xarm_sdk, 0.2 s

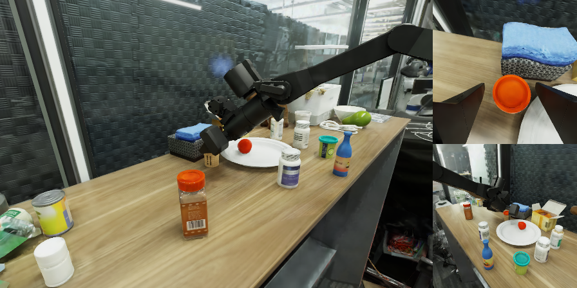R 630 184 59, 73 21 -65, 28 -96 0, 72. Camera 214 554 277, 68 -64 -36, -69 -72 -2
arm.set_servo_cartesian([630.2, 183.7, 58.7, -179.7, -49.7, 15.9])
arm.set_gripper_position(710)

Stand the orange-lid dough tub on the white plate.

arm.set_servo_cartesian([630.0, 183.7, 54.3, -179.9, -49.8, 15.6])
arm.set_gripper_position(717)
